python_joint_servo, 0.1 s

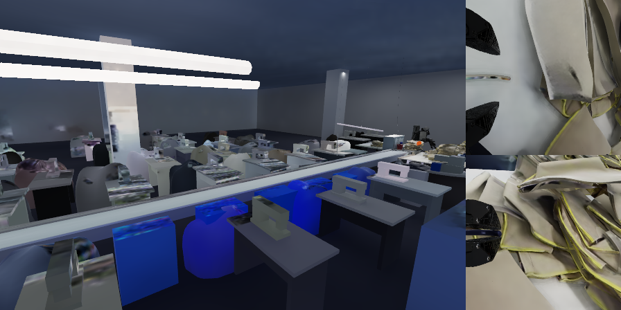R joints -14 -33 27 -125 -109 29 -55, 442 -11 222, 56 54 -63, -1 -76 -66, 9. L joints 61 22 15 -141 16 29 -12, 241 266 73, 69 -25 -68, -34 -94 0, 68. Camera 5517 -7418 1355, -95 23 -21, 23 97 0
right.servo_j([-0.237, -0.584, 0.477, -2.184, -1.906, 0.501, -0.958])
right.gripper.move(0.009)
left.servo_j([1.070, 0.387, 0.266, -2.462, 0.274, 0.513, -0.206])
left.gripper.move(0.068)

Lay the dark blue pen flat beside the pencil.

right.servo_j([-0.154, -0.592, 0.524, -2.306, -2.001, 0.507, -0.855])
right.gripper.move(0.005)
